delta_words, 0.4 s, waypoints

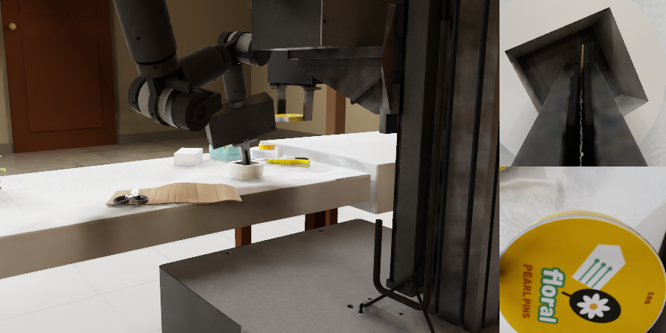R 111 115 1284, -1 100 0, 64 1 -77, 84. L -10 226 1228, 11 91 41, 92 -25 29, 0. Camera 265, 0 19 98, 100 0 0

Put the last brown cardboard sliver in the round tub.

R left 2 down 1 near 1 tipaway 0 close 10 L down 3 away 1 tipaway 0 close 1
